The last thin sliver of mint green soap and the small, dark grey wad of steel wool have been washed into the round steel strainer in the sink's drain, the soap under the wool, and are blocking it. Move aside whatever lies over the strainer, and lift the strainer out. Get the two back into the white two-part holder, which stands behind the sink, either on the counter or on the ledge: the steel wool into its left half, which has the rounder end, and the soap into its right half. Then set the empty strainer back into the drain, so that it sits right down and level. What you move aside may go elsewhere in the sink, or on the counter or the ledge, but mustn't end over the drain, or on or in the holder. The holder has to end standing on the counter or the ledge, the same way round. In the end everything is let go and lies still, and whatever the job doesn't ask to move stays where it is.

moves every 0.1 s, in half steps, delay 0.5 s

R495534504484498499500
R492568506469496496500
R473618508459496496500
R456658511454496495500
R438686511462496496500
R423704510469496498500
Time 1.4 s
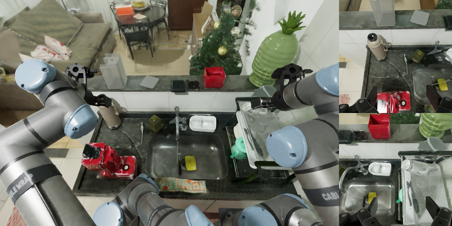C552 R591626357502587549600499499088 L424625361499588547600502499087

R413712510477498500500
R407714510480498500500
R404716509483498500500
R403716508484498502500
R403716508486498501500
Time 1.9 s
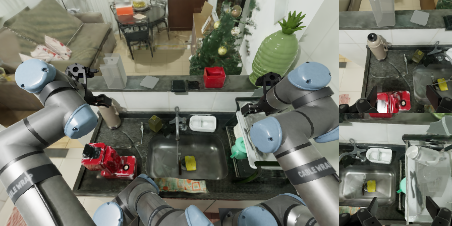C552 R586644358503595532600497501088 L424625361499588547600502499087

R403716508486498501500
R403718508486498501500
R403718508486498501500
R405718506486498501500
R404716505486498501500
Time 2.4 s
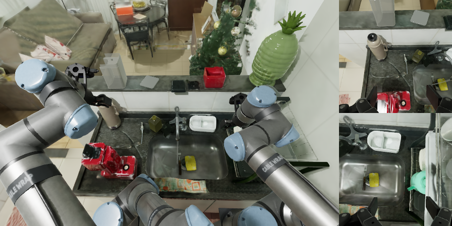C552 R572676360502598522600497503088 L424625361499588547600502499087

R404716505486498501500
R404716505486498501500
R405718506486498501500
R405718506486498501500
R406718508486498501500
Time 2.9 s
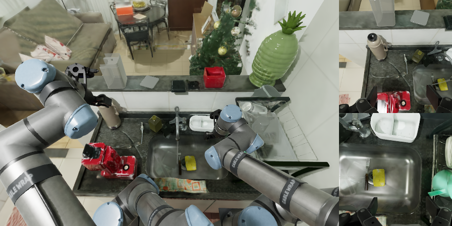C552 R558709362501599514600498504088 L424625361499588547600502499087

R406718508486500501500
R420708507488500501500
R434696505490500503500
R454674502493500500500
R470654500
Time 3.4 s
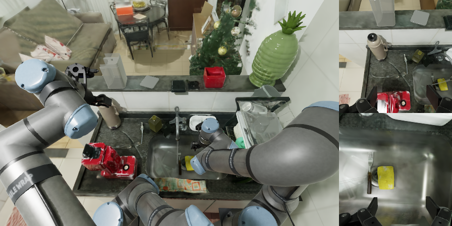C552 R545738363501600507600499505088 L424625361499588547600502499087

R484610499
R492572499
R496540501
R497520500
R498510501
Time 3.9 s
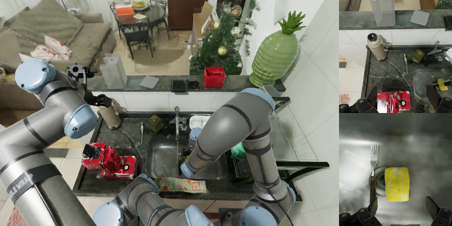C552 R532768365500600501600500506088 L424625361499588547600502499087

R498504501
hold
hold
hold
hold
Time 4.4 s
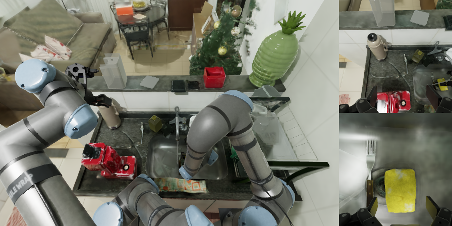C552 R530782365501600500600499506088 L424625361499588547600502499087

hold
hold
hold
hold
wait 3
R502522496500498500500
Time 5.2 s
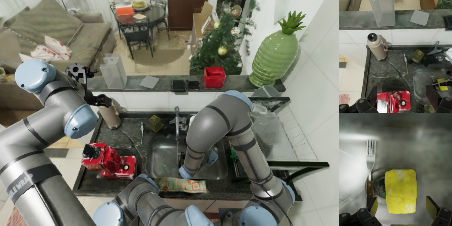C552 R530782365501600500600499506088 L424625361499588547600502499087

R504544495500496500500
R504562495
R502574496
R502578499
R502578499
R500560500500498500460
R500540500500500500460
R500524500500500500460
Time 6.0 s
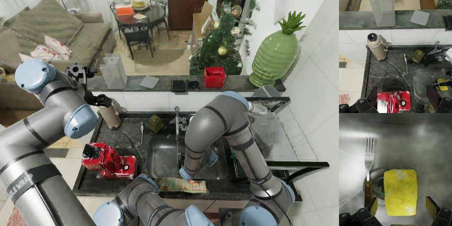C552 R531786364501600500600499507088 L424625361499588547600502499087

R500512500
R500506500500500500460
R502504499500500500460
R502504499500500500460
R502504499500500500460
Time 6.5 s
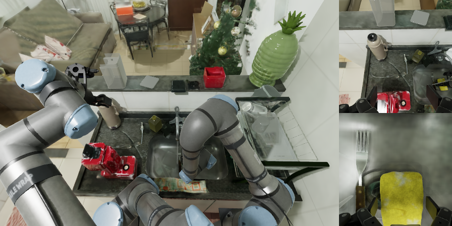C552 R531795364501600500600499508087 L424625361499588547600502499087

hold
hold
hold
hold
R513480498
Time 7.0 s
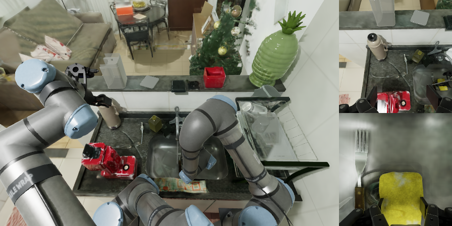C552 R531796364500600500600500508063 L424625361499588547600502499087

R524458499
R564454499500504500490
R598458501
R627474500500508500490
R646486498500510500490
R626508498500508500490
R602528499500506500490
R567538500
R543546498
R523536498
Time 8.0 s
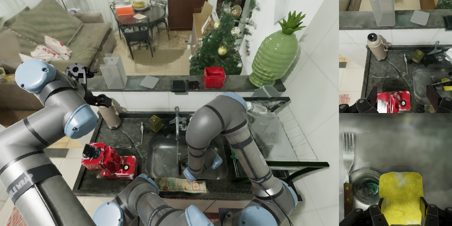C552 R541791364500600500600500506063 L424625361499588547600502499087

R512526499
R504516499
R504510499
R503506500
R502504499
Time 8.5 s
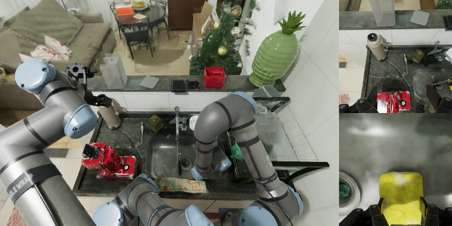C552 R555794364500600500600500503063 L424625361499588547600502499087

R502504499
R503504498
R503504498500500500525
R503504498500500500525
R502502499500500500525
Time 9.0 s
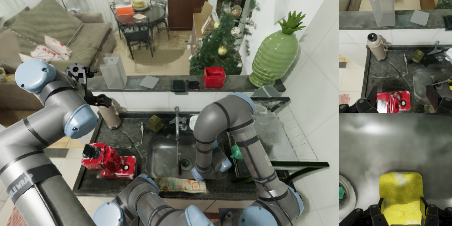C552 R556796364500600500600500503063 L424625361499588547600502499087

R502500499500500500525
R502468499500500500520
R502434499500500500505
R497412500
R493400498
R454416489503504500460
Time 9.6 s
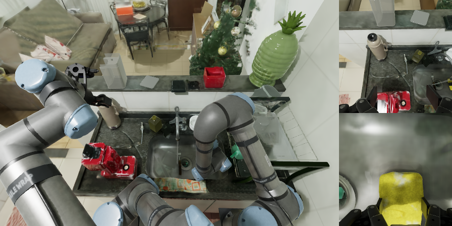C552 R556796364500600500600500503075 L424625361499588547600502499087

R418436481504504502460
R369464468507506502460
R329484458508506501490
R304504455508508501467
R291518454510508503481
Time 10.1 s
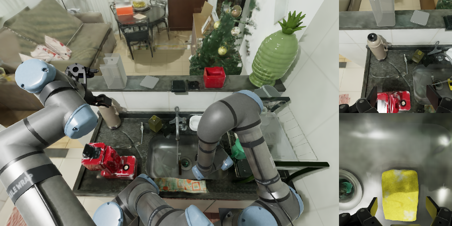C552 R556789364500600500600500503088 L424625361499588547600502499087

R311530462508506501493
R336540468507504502493
R382542476
R421544484
R454534492
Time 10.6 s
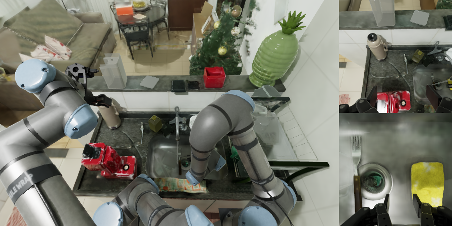C552 R539782360499600503600501500047 L424625361499588547600502499087

R475524496
R489516498
R494508499
R497506500
hold
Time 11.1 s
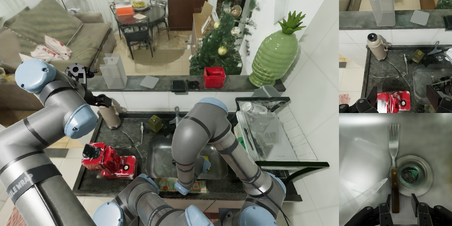C552 R514787355498600507600502498040 L424625361499588547600502499087

hold
hold
hold
hold
hold
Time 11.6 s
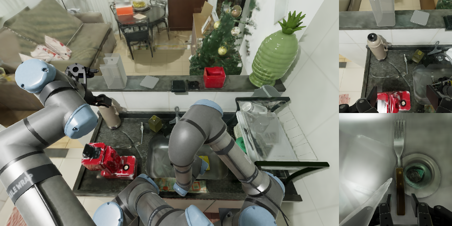C552 R511789355498600507600502498040 L424625361499588547600502499087

R500510500499498498500
R500522500
R500528500
R502534499
R500530500
R500526500
R500520500
R500514500
R500508500502498499460
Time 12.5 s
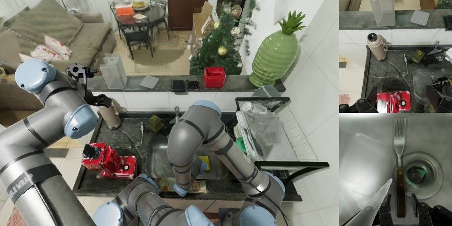C552 R511791355499600507600501498040 L424625361499588547600502499087

R500504500502498499460
R500502500502498499460
hold
R500500500500500500474
R500500500500500500483
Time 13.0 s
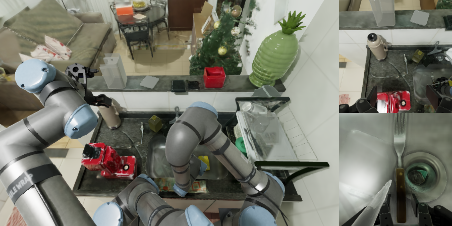C552 R511795355499600507600501498040 L424625361499588547600502499087

R502500499500500500483
R489478498500500500483
R476456498
R435456496
R399464496
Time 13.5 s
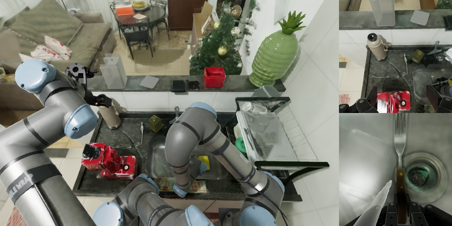C552 R511795355499600507600501499018 L424625361499588547600502499087

R388486494
R386506495
R415524496
R443534498
R469532498
R484522499
R493512500500502500514
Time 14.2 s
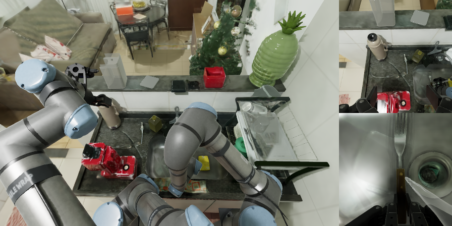C552 R502791354500600507600500499018 L424625361499588547600502499087

R496506501500502500514
R498502501500500500514
R500502500497500500514
R500500500498500501508
hold
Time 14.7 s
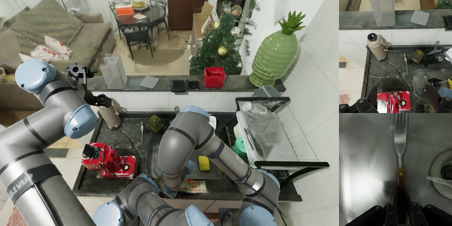C552 R493795354499600507600501499018 L424625361499588547600502499087

hold
hold
hold
hold
hold
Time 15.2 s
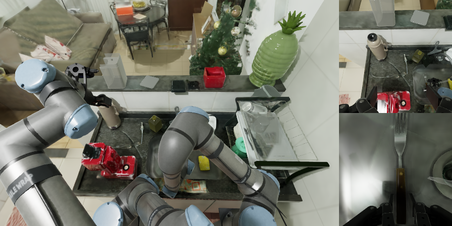C552 R493795354500600507600500499032 L424625361499588547600502499087

R498468501502502499500
R500438503
R526432508500536503500
R551434512500570507500
R599448506493602518500
R640462497488624527500
R646474498487638530500
R640482503486646528500
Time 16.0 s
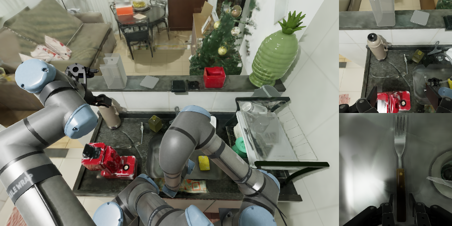C552 R493792354499600507600501498032 L424625361499588547600502499087

R609490518486652518500
R583500530486654511500
R555508544484656502500
R534512552483656498500
R520532550485636494500
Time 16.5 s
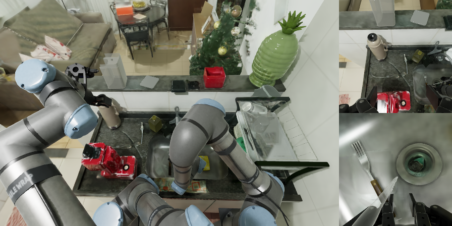C552 R505785355494600506589508456032 L424625361499588547600502499087

R510550547487616492500
R505546534491580494500
R504538522494550495500
R503524510496528498500
R504514505499514498500
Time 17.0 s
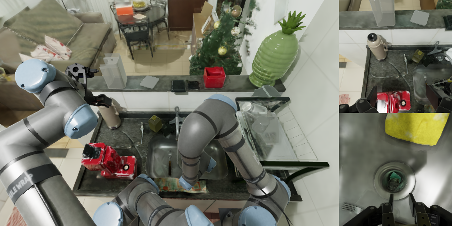C552 R519785360491600505522507403032 L424625361499588547600502499087

R501508502499506498500
R503504500
hold
hold
hold
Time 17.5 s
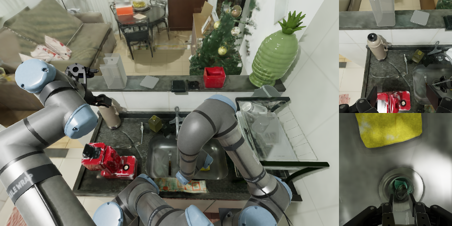C552 R520790364495600503482502402032 L424625361499588547600502499087

hold
hold
R499506498500500500495
R500510497501500502495
R500516497501500502495
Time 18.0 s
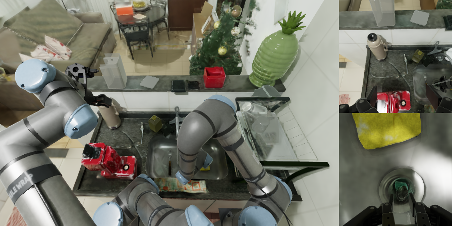C552 R520791365496600502480502402032 L424625361499588547600502499087

R500520497
R499518498
R499512498
R497508500
R497504500
hold
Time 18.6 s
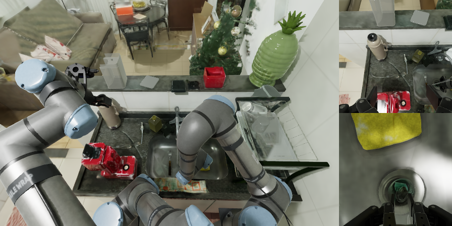C552 R521792364496600503480502402027 L424625361499588547600502499087

hold
hold
hold
R500506500
R500514500
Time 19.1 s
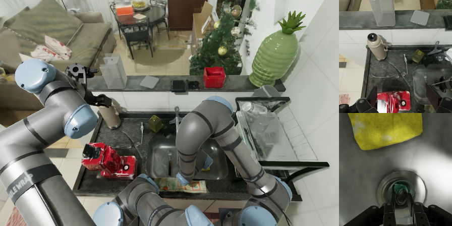C552 R521794364496600503480502402026 L424625361499588547600502499087

R500520500
R500526500
R500526500
R500524500
R502518499
R502514499
R502510499
R500506500
hold
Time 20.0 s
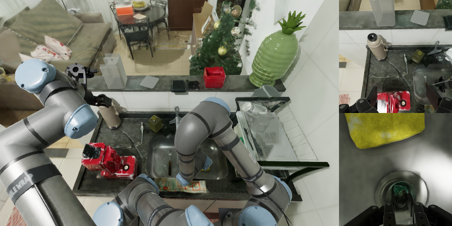C552 R520797364495600503480502402026 L424625361499588547600502499087

hold
R501500502499500498482
R503500500499500498482
R503500500499500498482
hold
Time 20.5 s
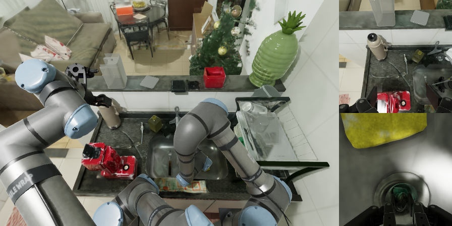C552 R520799364495600503480502402026 L424625361499588547600502499087

R501498502500500500486
R500498503501500502487
R498498501501500502487
hold
hold
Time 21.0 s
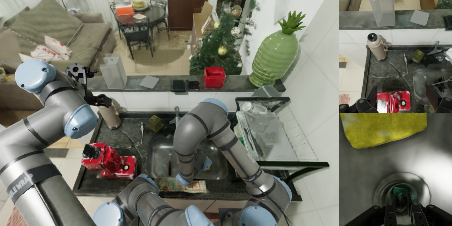C552 R521799364496600502480501402022 L424625361499588547600502499087

hold
hold
hold
R501470502
R501442502
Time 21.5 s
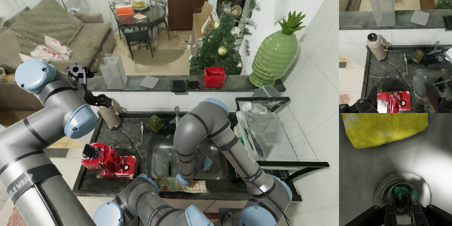C552 R521799364496600503480502402022 L424625361499588547600502499087

R509400516503498500490
R517368530505498504490
R528342551509494506490
R537322570513492508490
R544310582516492508490
R549304588517490510490
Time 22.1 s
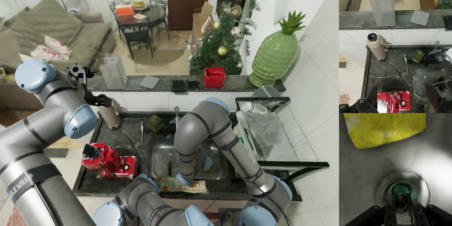C552 R520796364495600503480502402022 L424625361499588547600502499087

R551302594517490510490
R553300598517490510490
R554314615516490508490
R554326632515490506490
R553362650511490502490
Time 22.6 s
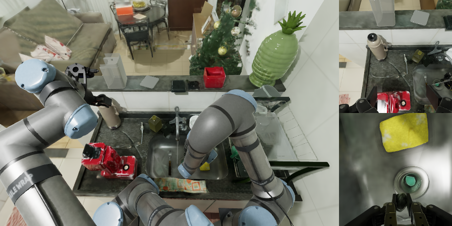C552 R524773372492599508483506402022 L424625361499588547600502499087

R551394662506492498490
R547436672501494494490
R543468678498494491490
R537494662494496489490
R532510646494496489490
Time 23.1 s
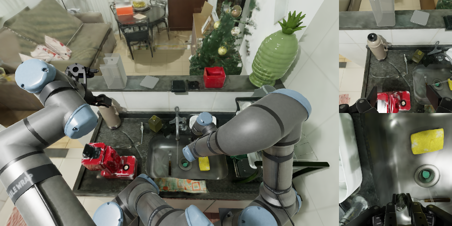C552 R532745388487598515488514402022 L424625361499588547600502499087

R524514605494498492490
R516512568496498495490
R509508538
R506504521
R504502509
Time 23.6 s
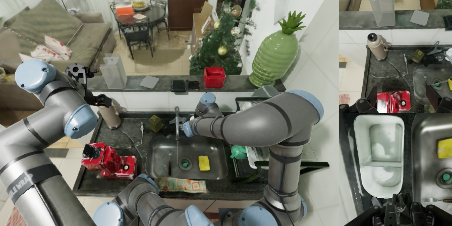C552 R538735413489598516491515402022 L424625361499588547600502499087

R504502505
hold
hold
hold
hold
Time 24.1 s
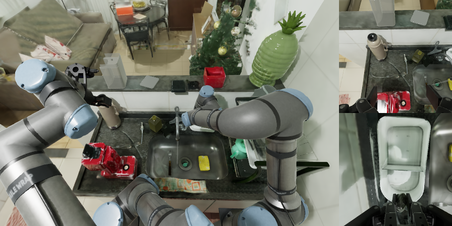C552 R540736424491599514493514401022 L424625361499588547600502499087

hold
R509520496
R518542494
R518564494
R516578495
R510586497
R506588498
R502568499
R500546497
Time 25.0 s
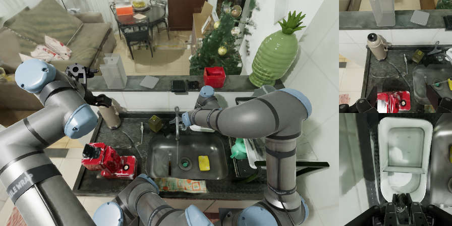C552 R541739424491599514493513401022 L424625361499588547600502499087

R499526498500500500514
R499514498500500500513
R499506498500500500513
R499504498500500500513
R499502498500500500506
